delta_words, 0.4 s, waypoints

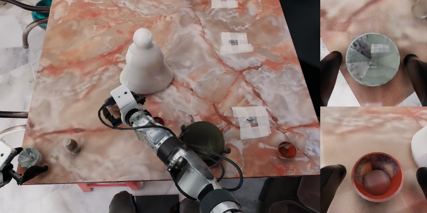R -131 691 330, -51 51 69, 81 1 59, 75. L -361 699 153, 36 76 54, 84 -1 -54, 76. Camera 1059, 0 91 41, 100 0 0

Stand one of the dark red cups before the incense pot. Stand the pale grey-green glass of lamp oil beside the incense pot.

R left 4 down 8 away 1 ccw 1 L right 1 down 3 tipaway 0
